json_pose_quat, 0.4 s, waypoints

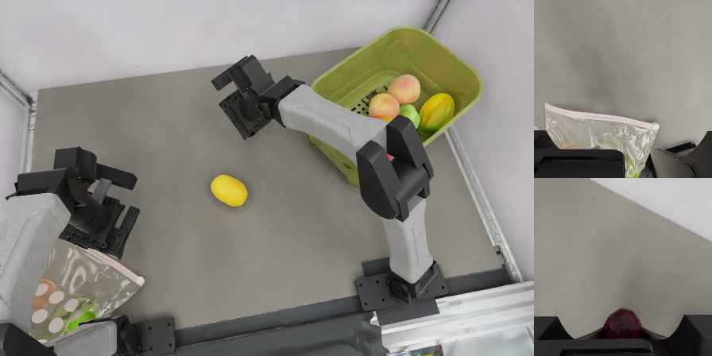R 436 -36 75, 48 30 -82, 52 -85 0, 47. L 183 317 104, -1 4 -100, -46 -89 -3, 72. Camera -10 10 826, 37 -8 -92, -19 -98 1
{"right": {"position": [0.436, -0.036, 0.075], "rotation": [0.080, -0.919, -0.261, -0.285], "gripper": 0.047}, "left": {"position": [0.183, 0.317, 0.104], "rotation": [0.017, -0.971, 0.238, 0.010], "gripper": 0.072}}

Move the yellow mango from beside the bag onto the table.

{"right": {"position": [0.442, -0.025, 0.054], "rotation": [0.076, -0.922, -0.249, -0.286], "gripper": 0.003}, "left": {"position": [0.158, 0.340, 0.097], "rotation": [0.000, -0.945, 0.327, 0.008]}}
